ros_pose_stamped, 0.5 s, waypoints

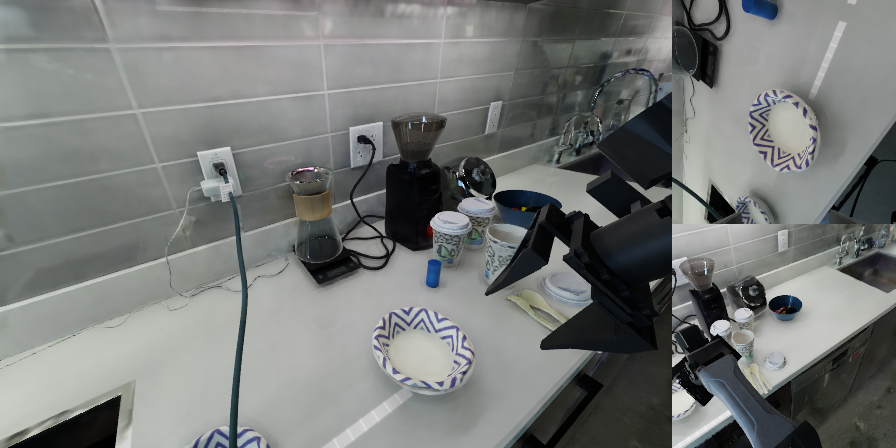R 236 230 191, 40 43 -81, -49 -65 -59, 74. Camera 21 417 433, 88 4 -47, 0 -100 -7
pose: {position: {x: 0.2363, y: 0.2297, z: 0.1906}, orientation: {x: -0.898, y: 0.311, z: -0.126, w: 0.283}}
gripper: {position: 0.0740}

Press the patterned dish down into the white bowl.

finished: true
